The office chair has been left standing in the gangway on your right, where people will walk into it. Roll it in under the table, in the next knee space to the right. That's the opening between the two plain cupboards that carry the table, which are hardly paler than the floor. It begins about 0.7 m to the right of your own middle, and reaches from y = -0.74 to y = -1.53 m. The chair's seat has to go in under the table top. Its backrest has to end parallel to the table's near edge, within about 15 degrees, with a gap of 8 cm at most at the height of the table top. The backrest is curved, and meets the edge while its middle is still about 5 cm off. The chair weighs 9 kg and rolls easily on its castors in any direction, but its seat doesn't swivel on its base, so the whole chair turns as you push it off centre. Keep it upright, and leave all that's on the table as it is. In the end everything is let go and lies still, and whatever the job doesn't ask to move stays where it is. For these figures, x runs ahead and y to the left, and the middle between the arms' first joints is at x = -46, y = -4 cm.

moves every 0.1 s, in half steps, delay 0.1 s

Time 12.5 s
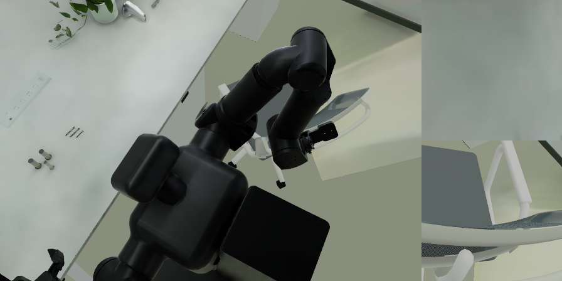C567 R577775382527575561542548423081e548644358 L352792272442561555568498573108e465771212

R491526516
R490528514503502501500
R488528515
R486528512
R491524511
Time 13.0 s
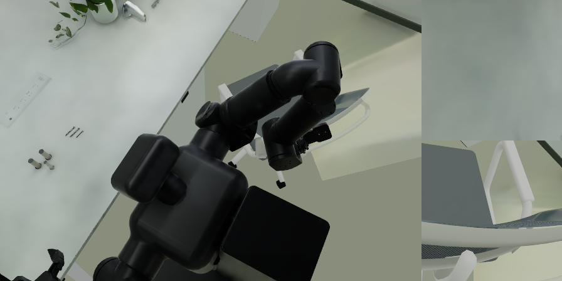C567 R576781385528574561541548423081e557650354 L352792272442561555568498573108e465771212

R492522510
R492518510e519522485
R494516509e516518484
R499508506
R499510506
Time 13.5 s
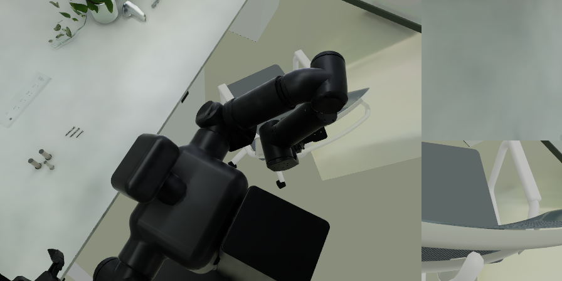C567 R574785387527574561540549423081e562656352 L352792272442561555568498573108e465771212

R499512506
R497512507
R499510506
R499510506
R499510506
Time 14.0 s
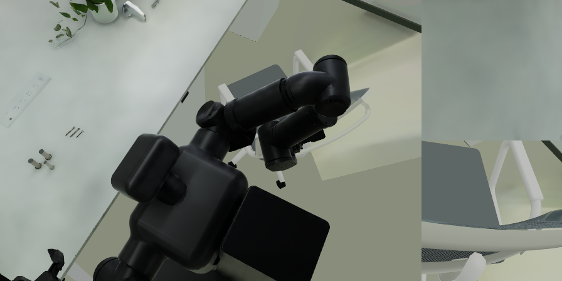C567 R574788388527574561540549423081e565660352 L352792272442561555568498573108e465771212

R501508504
R501508504
R501506504
R499506503e504506492
R502506503e503506491
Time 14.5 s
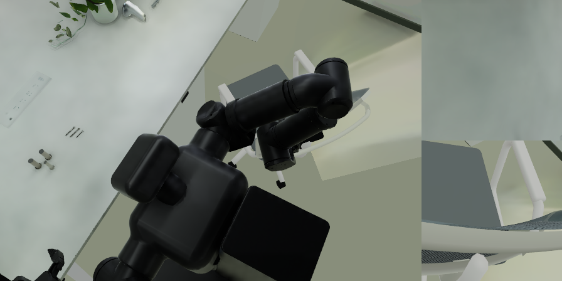C567 R573790389527574561540549423081e567662352 L352792272442561555568498573108e465771212

R504504502
R502504503
R501504504
R499506503
R499504503
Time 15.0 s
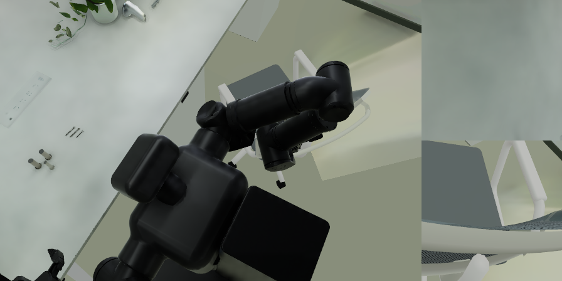C567 R573791389527574561540549423081e568664352 L352792272442561555568498573108e465771212

R501504502
R502504503
R502506503
R501506504
R499504503
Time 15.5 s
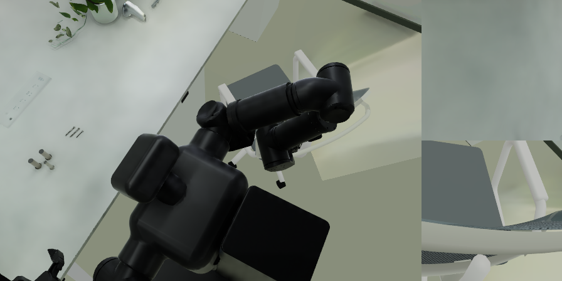C567 R573792390527574561540549423081e569666352 L352792272442561555568498573108e465771212

R501502502499498498460
R503500501499498498460
R502500499500500500460
R502500499500500500460
R502500499500500500460
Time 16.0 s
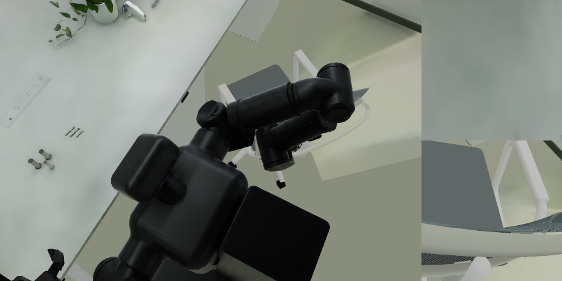C567 R572792391527574562541549423040e569667352 L352792272442561555568498573108e465771212

R504504492497502499465
R504504495497500499465
R504504495497500499465
R504504495
R504504495
R504504495
R504504495
R504504495
R504504495
R504504495
R504504495
R504504507
R505504518
R500500500
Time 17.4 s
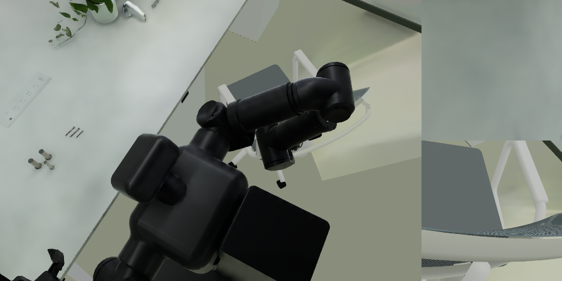C567 R573792391527574561541548423035e569666352 L352792272442561555568498573108e465771212

R500500500
R499500496
R500500500
hold
hold
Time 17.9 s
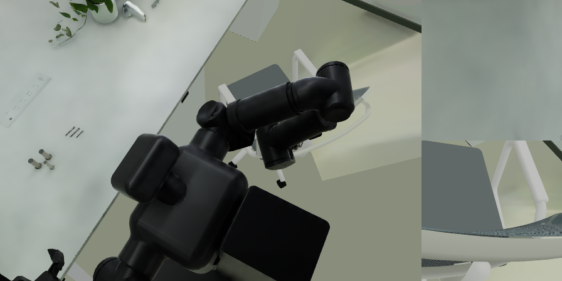C567 R573792391527574561541548423035e569666353 L352792272442561555568498573108e465771212

R500500500
R499500503
R500500507
R499500510
R500500514
R501500516
R501500519e501500490
R500500522e501502490
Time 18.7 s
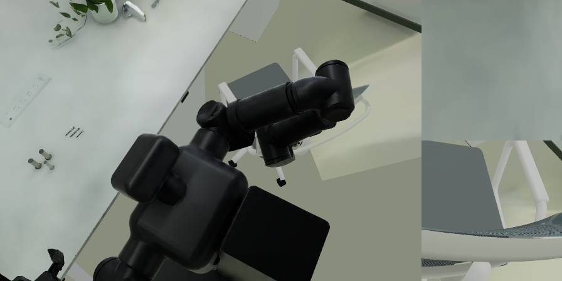C567 R573792394527574561541548423035e569666353 L352792272442561555568498573108e465771212

R502500528
R501500531
R502500532
R502500532
R503500534502498499490
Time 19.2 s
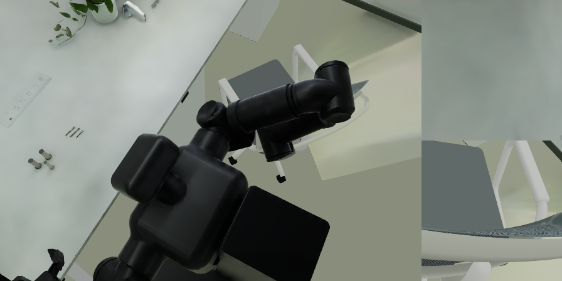C567 R573792400527575561541548423035e569666352 L352792272442561555568498573108e465771212

R503500534502496499490
R502500535e500500493
R500500536e500500493
R500500536501496502490
R499500527
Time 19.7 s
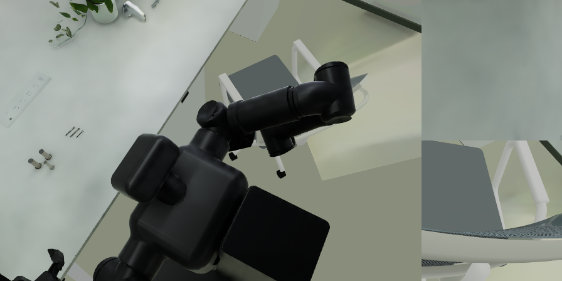C567 R574792408527574561543548423035e569666352 L352792272442561555568498573108e465771212

R499498527
R499498532501496502490
R503498537503494501490
R503498537502494499490
R500498536
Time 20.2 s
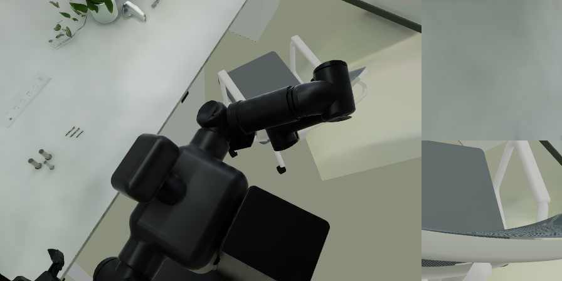C567 R575792414525575562544548424035e569666352 L352792272442561555568498573108e465771212

R499498539502494499490e505508497
R501498538503494501490e504506492
R500498529
R498498530503496501490
R499498534500494500490
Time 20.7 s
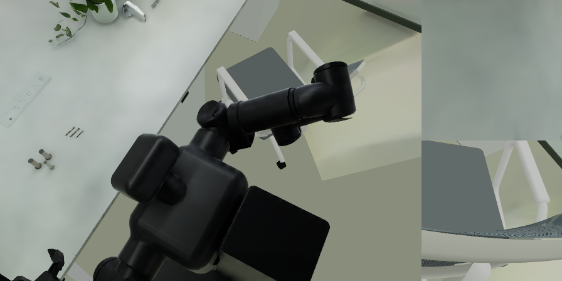C567 R576792421523574563546548426035e570667353 L352792272442561555568498573108e465771212

R501498540500492500490
R498498540503492501490
R498498537503492501490e504508499
R498498537503492501490
R498498537503494501490
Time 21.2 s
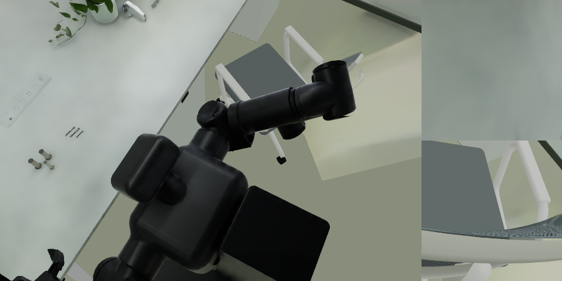C567 R577792428520575563549548428035e570667354 L352792272442561555568498573108e465771212

R497498531
R496498534503494501490
R497498535503492501490
R497498538503492501490
R495496539501492502490
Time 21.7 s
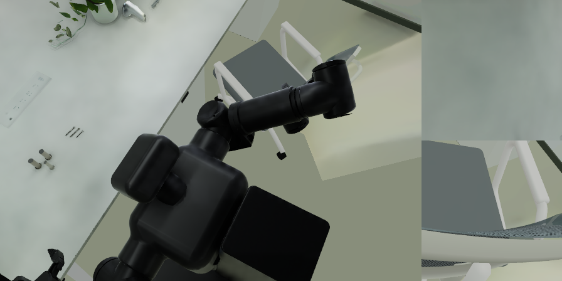C567 R578792434518574564552548429035e571669356 L352792272442561555568498573108e465771212

R493496540501492502490e507512500
R493496540502492499490e509514499
R495496539503492501490
R497496531503494501490
R497496531503494501490
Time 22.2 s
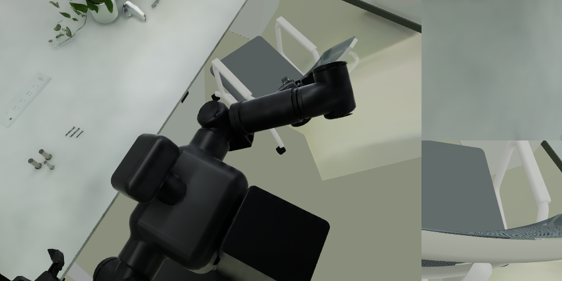C567 R578792442515575565555548432035e572670357 L352792272442561555568498573108e465771212

R497496535503494501490
R496496541503492501490
R494496542503492501490
R493496540503492501490e508518502
R493496540503492501490e510520501
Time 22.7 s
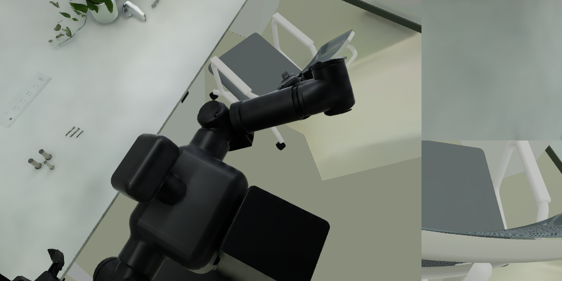C567 R579792448512575565558548434035e572672360 L352792272442561555568498573108e465771212

R492496539503492501490
R492496532503494501490
R492496534503494501490
R491496537503494501490
R489496541503492501490e507520507
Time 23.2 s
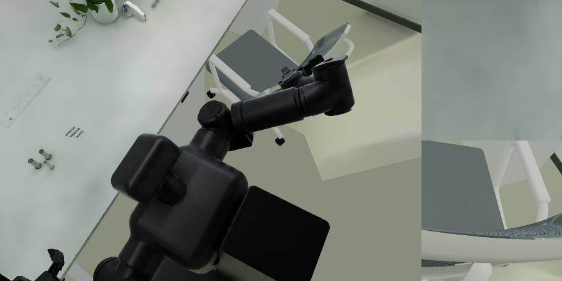C567 R579792455510575566560548437035e573674362 L352792272442561555568498573108e465771212

R489496541503492501490e508520504
R488496539503492501490
R488496539503492501490
R488496539503492501490
R489496534501494502490
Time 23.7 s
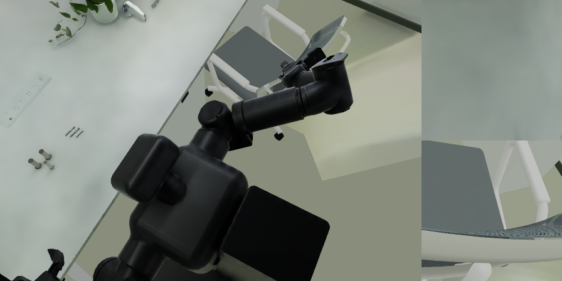C567 R578792463507574566563548439035e574677364 L352792272442561555568498573108e465771212

R486496533501494502490
R487496535503494501490e504518507
R487496538503494501490e507522507
R485496539503494501490
R485496539503494501490
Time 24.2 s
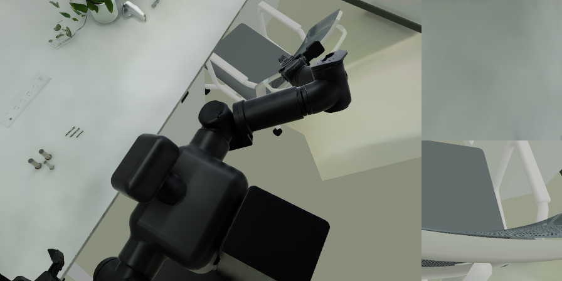C567 R577792469504575567565548442035e574680367 L352792272442561555568498573108e465771212

R482496538503492501490
R482496538503492501490
R483496533501494502490
R481496532
R481496532503494501490e502518511
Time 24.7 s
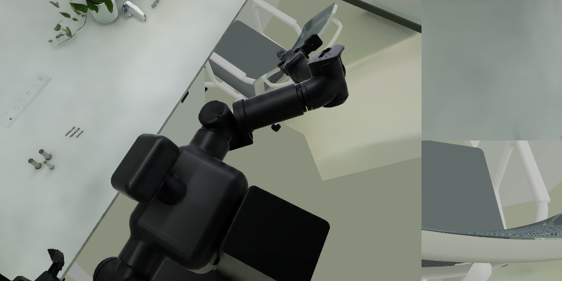C567 R576792476502575567567548444035e574682372 L352792272442561555568498573108e465771212

R480496535503494501490e502520511
R478496536503494501490
R477496537503494501490
R477494537501494502490
R477494537501494502490
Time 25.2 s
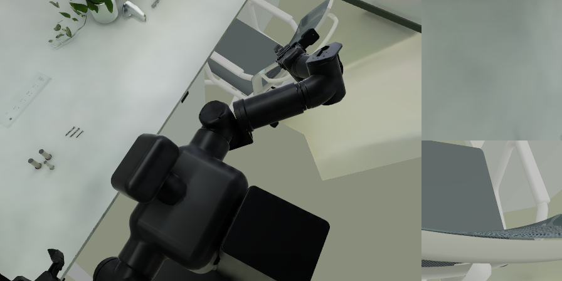C567 R573792483500575567569548446035e574685376 L352792272442561555568498573108e465771212

R479494530
R478494529
R478494532503496501490e501518512
R477494534e500520514
R476494535503494501490
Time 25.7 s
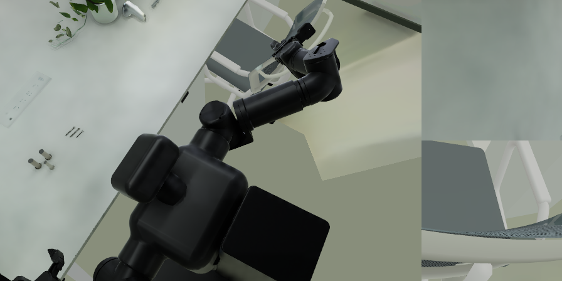C567 R570793489499575566570548447035e573687380 L352792272442561555568498573108e465771212

R474494534503494501490
R473494535503494501490
R470494534
R474494529
R473494528
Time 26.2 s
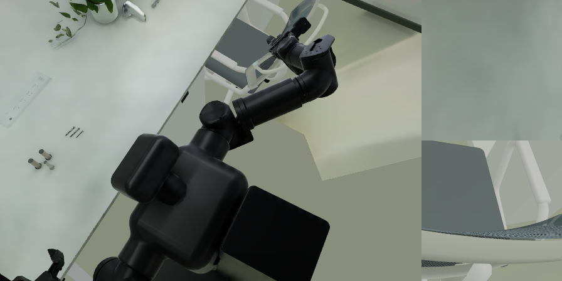C567 R566793495498575567571548449035e572690384 L352792272442561555568498573108e465771212

R473494528501496502490
R472494530
R471494532503494501490e497518514
R468494531503494501490e497520514
R468494531
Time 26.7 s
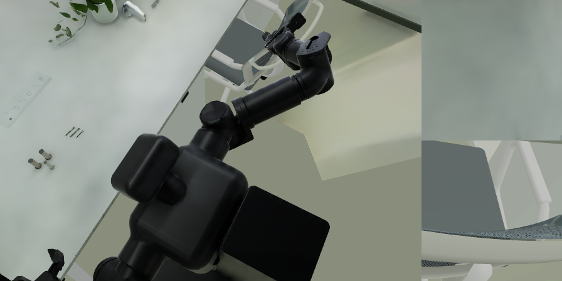C567 R562793500496575566572548450035e570692388 L352792272442561555568498573108e465771212

R468494531
R472494526
R471494524
R469494525502496503490
R467494529
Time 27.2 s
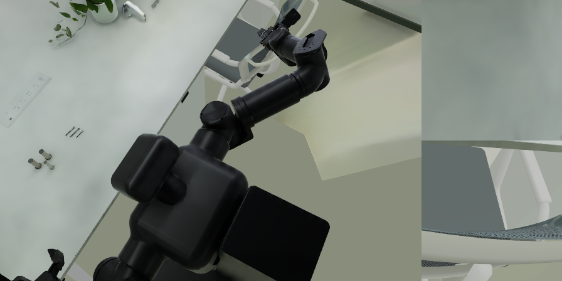C567 R557793505496575566573548451035e569694392 L352792272442561555568498573108e465771212

R464494529503496501490
R461494528
R461494528504494502490
R464494529502494503490
R468494524
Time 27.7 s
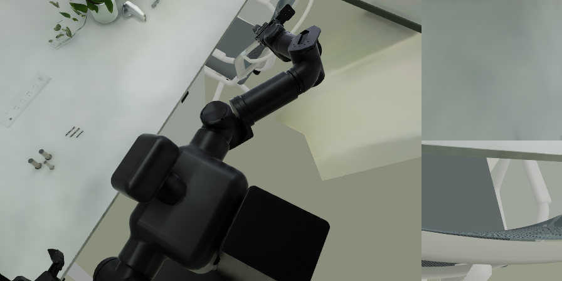C567 R552793510495575566574548452035e566696396 L352792272442561555568498573108e465771212

R463494524e493518512
R462492525502496503490e493518512
R461492528504494502490
R461492528503494501490
R459492529503494501490
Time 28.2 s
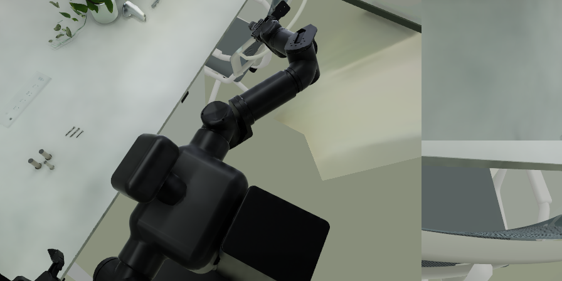C567 R547793515494575566574548453035e564699399 L352792272442561555568498573108e465771212

R459492529502494503490
R463492527502496503490
R467492522
R469492523504496502490
R471492522504494502490
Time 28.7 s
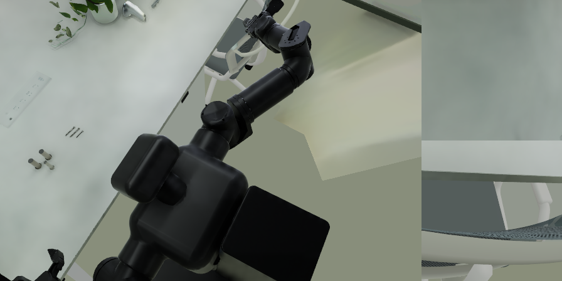C567 R542793519492575566575548454035e561700403 L352792272442561555568498573108e465771212

R471492522504494502490
R472492519
R472492519
R472492519
R473492518501496502490
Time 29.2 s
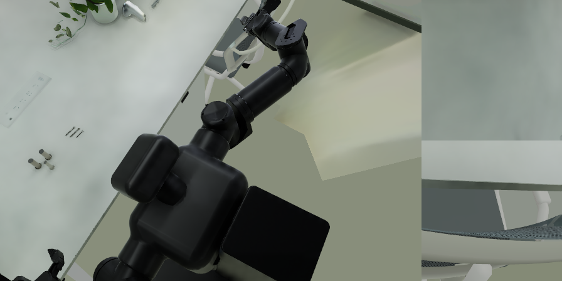C567 R539793522491574566576548456035e559701406 L352792272442561555568498573108e465771212

R475492517
R476492514e496512505
R479492512502496503490e498512504
R482492512
R484492513
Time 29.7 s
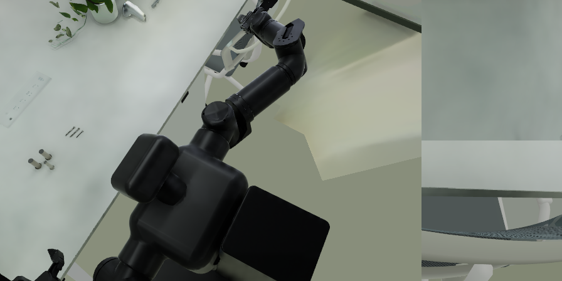C567 R536793524490575566576548457035e557703407 L352792272442561555568498573108e465771212

R483492514
R482492512
R483492511
R483492511503496501490
R483492511
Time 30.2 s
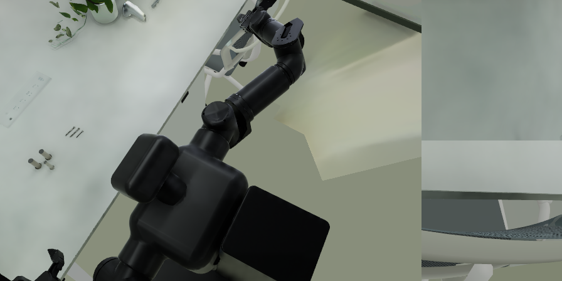C567 R535793525490575566576548457035e557703408 L352792272442561555568498573108e465771212

R483492511
R483492511
R483492511
R483492511
R483492511
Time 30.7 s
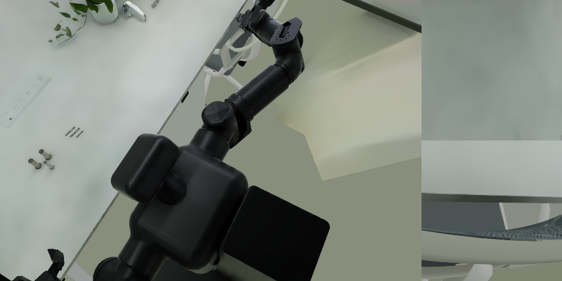C567 R534793526490575566577548457035e556703409 L352792272442561555568498573108e465771212

R483492511
R483492511
R485492510
R488492508
R487492506
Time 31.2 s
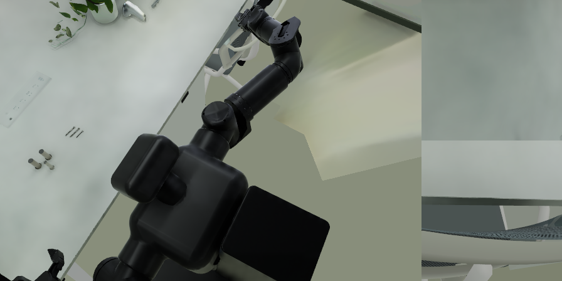C567 R533793527490575566577548458035e555704410 L352792272442561555568498573108e465771212

R489492505
R490492507
R490492507
R490494507
R492494506
R493494504
R496494505
R498494504
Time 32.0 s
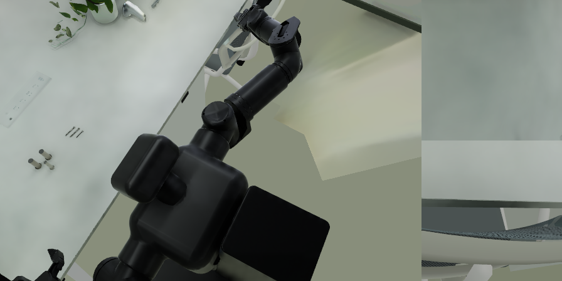C567 R532793527489575565577548458035e555704410 L352792272442561555568498573108e465771212

R498494504
R498494504
R498494504501498502540
R498494504501498502540
R502496503501500502540
R511510495499502498523
R516518487495502496511
R511516488
